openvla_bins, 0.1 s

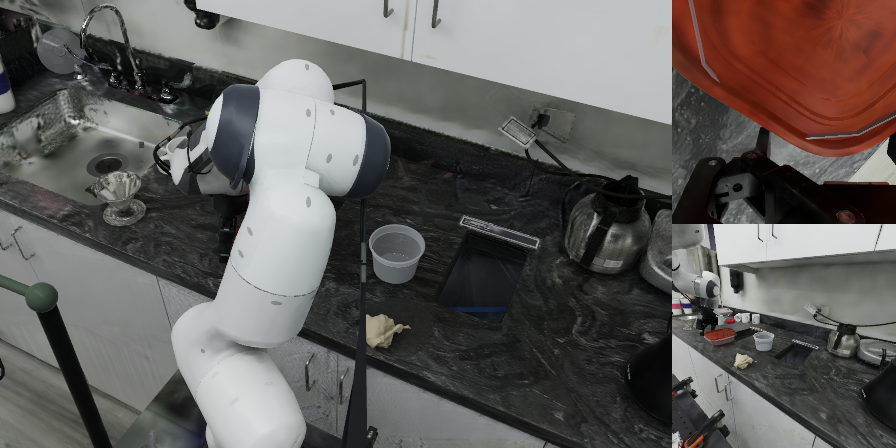R -236 53 1327, -17 79 58, 5 60 -80, 88. Camera 986, 0 -73 -68

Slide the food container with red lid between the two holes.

128 128 128 128 128 128 255
